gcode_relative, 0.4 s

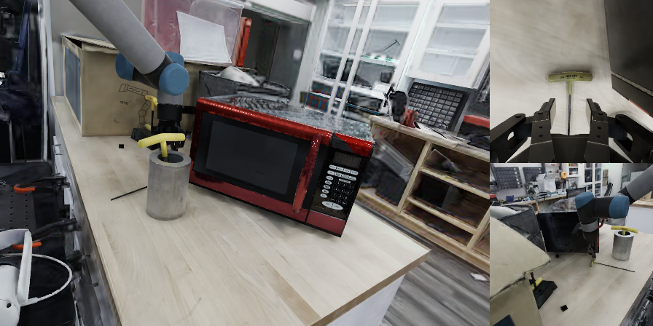R 598 200 86, -4 -24 -97, 36 -91 21, 38. Camera 255 -587 439, 60 71 -37, 80 -57 19

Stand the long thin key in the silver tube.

G91 G1 X-2.0 Y-9.7 Z-46.3 A0.0 B-0.1 C-1.6 S26.2
